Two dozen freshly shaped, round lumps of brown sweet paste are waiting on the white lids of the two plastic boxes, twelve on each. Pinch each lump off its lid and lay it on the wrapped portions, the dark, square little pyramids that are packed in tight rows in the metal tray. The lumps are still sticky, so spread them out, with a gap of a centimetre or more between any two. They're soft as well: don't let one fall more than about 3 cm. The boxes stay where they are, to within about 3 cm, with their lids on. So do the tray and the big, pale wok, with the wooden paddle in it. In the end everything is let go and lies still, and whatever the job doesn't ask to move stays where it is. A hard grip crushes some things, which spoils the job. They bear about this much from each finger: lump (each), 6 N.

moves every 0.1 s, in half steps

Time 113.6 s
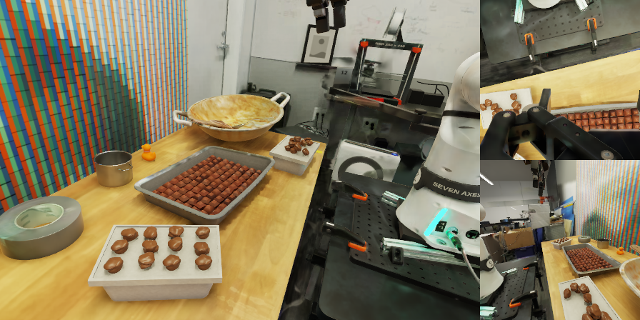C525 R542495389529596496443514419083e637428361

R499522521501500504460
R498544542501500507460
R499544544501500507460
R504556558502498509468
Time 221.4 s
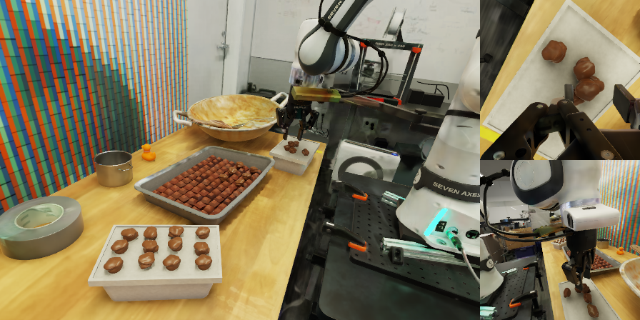C525 R548575457499600501401499484042e603428393

R500542500
R508526497498500497500
R506512498498500497482
R503502500499500498482
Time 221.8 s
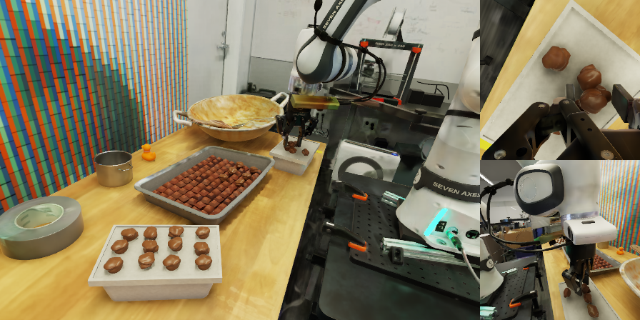C525 R549579456500600501401500484035e600429395

R501498502499500498484
R501498502499500498493
hold
hold
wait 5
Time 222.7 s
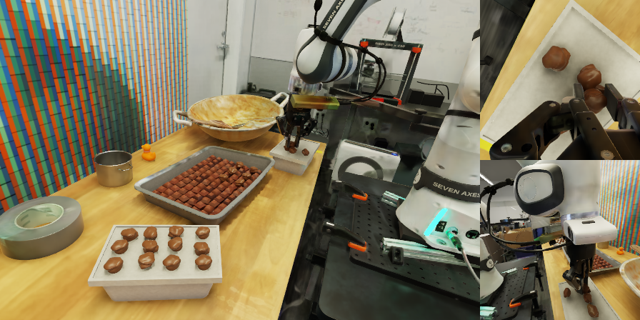C525 R549579456500600500401500484024e600429395

R501486502
R501474502
R500456500
R502442499
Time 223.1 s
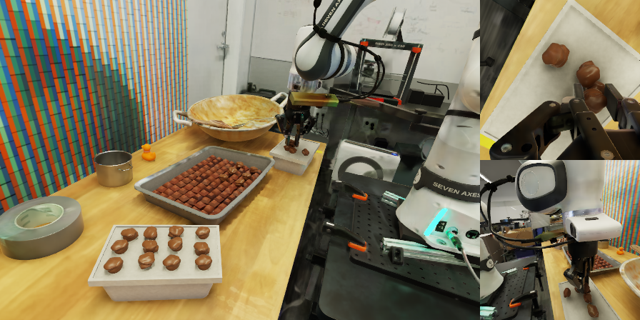C525 R549578457500600499401500484024e600429395

R502448496
R505460496
R506476495
R508488494
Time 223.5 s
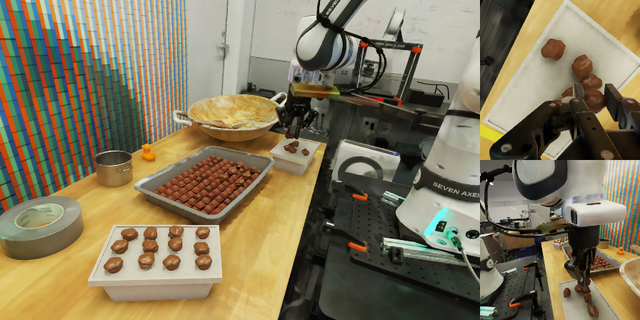C525 R548572457499600499401499484024e604427392

R511494494
R511494494
R508494494
R505494494
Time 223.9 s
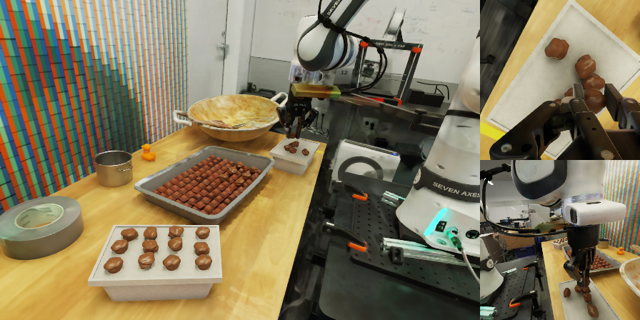C525 R549572457500600500402500483024e604427392

R502496493
R501496494
hold
hold
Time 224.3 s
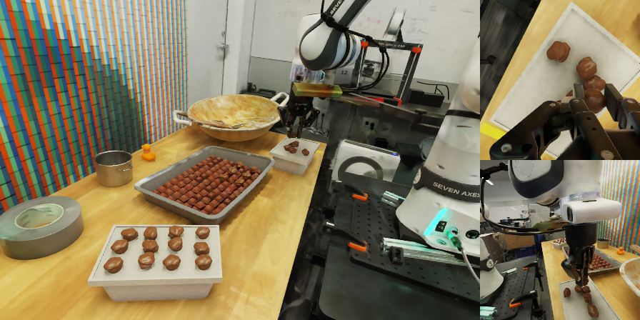C525 R549571456500600500401500484024e605427391

hold
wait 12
R473504488500502500500
R448506472500504500500
R446506473
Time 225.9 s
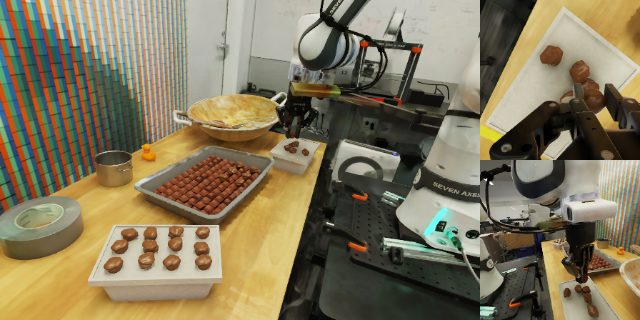C525 R546571454500600500401500485024e605427390

R431508467
R425510465500504500500
R415512462500506500500
R408514457500506500500
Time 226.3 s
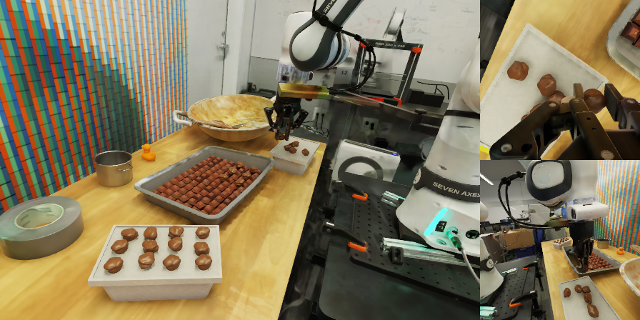C525 R536571448500600501401500486024e601428390

R406516457497506500500
R406516457497506500500
R407516458497506500500
R406516457497506500500
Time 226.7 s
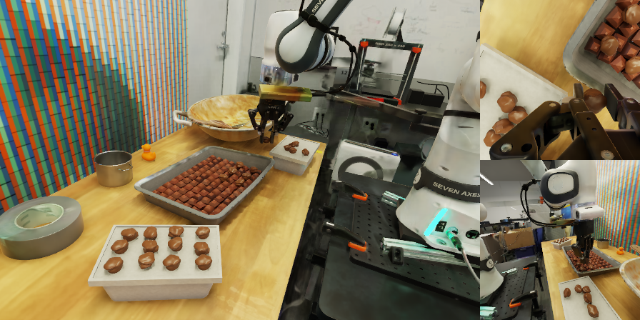C525 R524572441500600501401500489024e596429390

R404516455497506500500
R403516454497506500500
R403518454497506500500
R406518454498506497500
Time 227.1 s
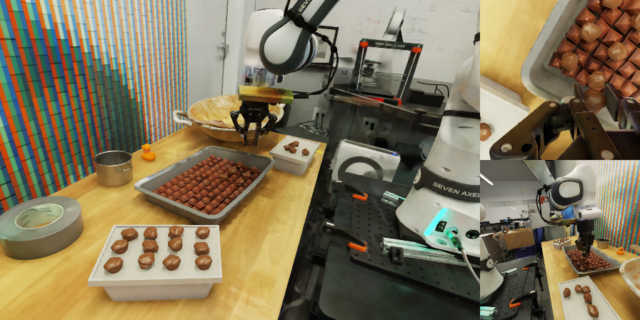C525 R511573434499600501400499491024e590431391

R406518454498506497500
R404518455498506497500
R404520455499506498500
R407530458499506498500
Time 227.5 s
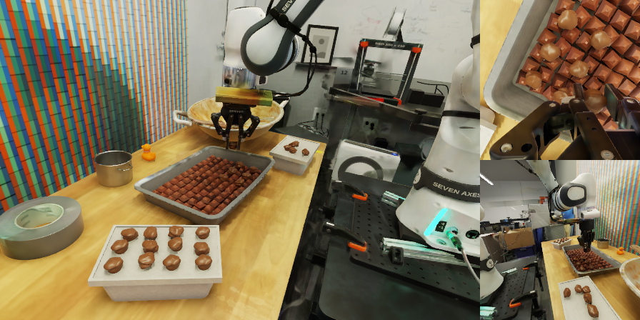C525 R500573427499600500400499494024e584434391

R410542459
R417550461499506498500
R439544474
R455552487
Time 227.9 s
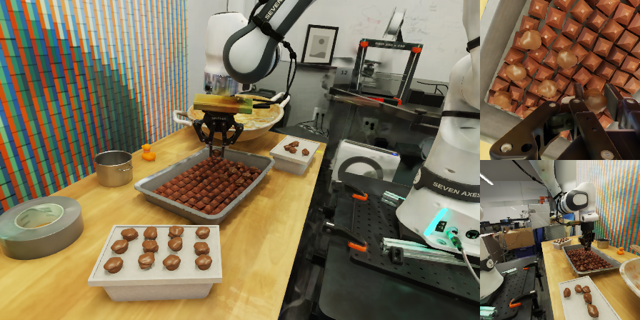C525 R488578421499600501400499497024e575439391

R468554497
R471556502500500503500
R472554504
R476544501
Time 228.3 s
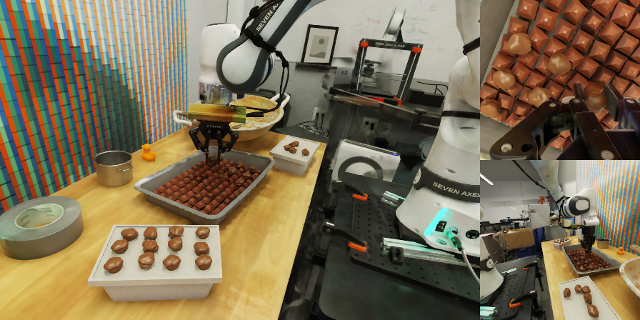C525 R486583421500600500400500497024e571442392

R478538502
R480534500
R483532501
R484532499
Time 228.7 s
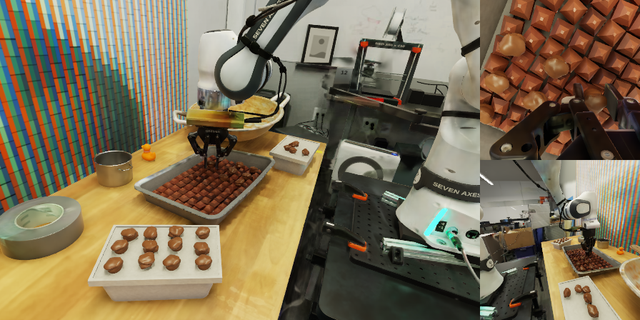C525 R485587421500600500400500497024e569444393

R490528497500500503500
R497522492
R495518494500500500500
R495514494
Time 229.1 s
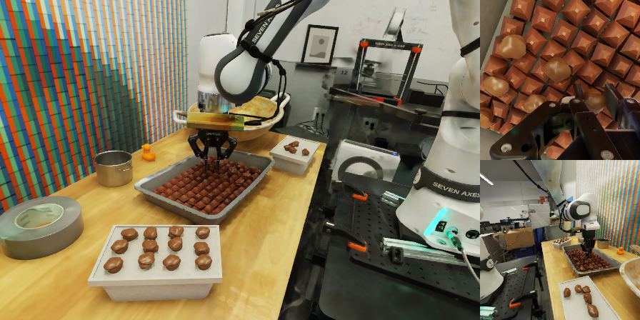C525 R486589421501600500400501497024e568445393

R494514495
R494514495
R495514496
R495512496
R493512498
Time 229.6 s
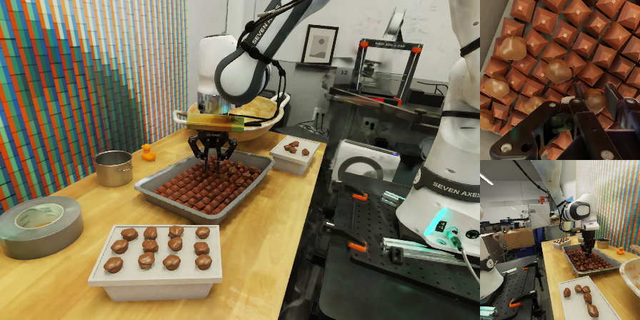C525 R486589421502600500400502497024e567445393

R493508498
R492506499
R493502498
R496500501
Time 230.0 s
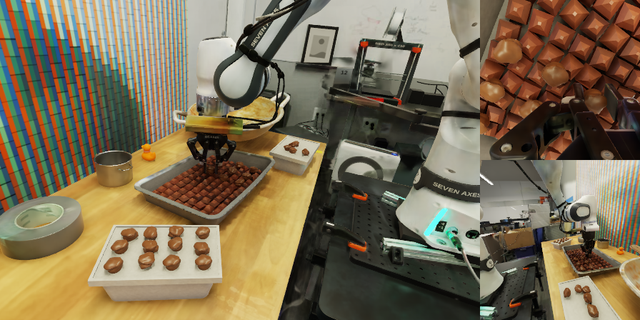C525 R485591420501600500400501497024e567446394

hold
hold
hold
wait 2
R503498500498500501513
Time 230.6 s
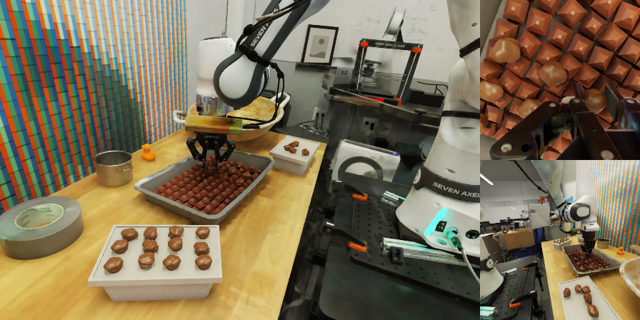C525 R485590420501600500400501497025e567446394

R502498499498500501513
R502498499498500501510
hold
R503500498
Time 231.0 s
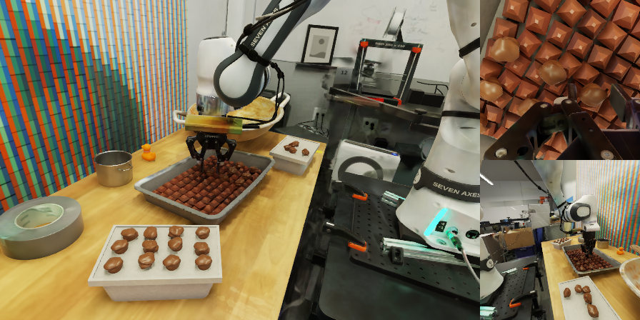C525 R485590421500600500400500497036e567446394

R503500498
R503500498
R503500498
R503500498
R503500498
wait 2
R502466499
R502432499500502500500
R527404515
R556386530499506498500
